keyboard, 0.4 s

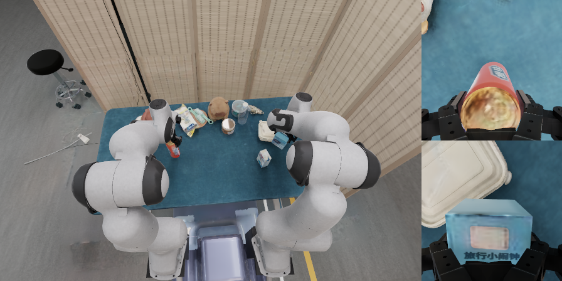R 392 1020 609, 0 100 -1, 77 -1 -64, 68. L -214 1004 563, 0 100 0, 95 0 -31, 54. Camera 1171, 0 87 50, 100 0 0

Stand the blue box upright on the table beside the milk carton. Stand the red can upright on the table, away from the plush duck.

R> d14 f27 s37 q11 x40 L> d14 f1 s28 q11 x40
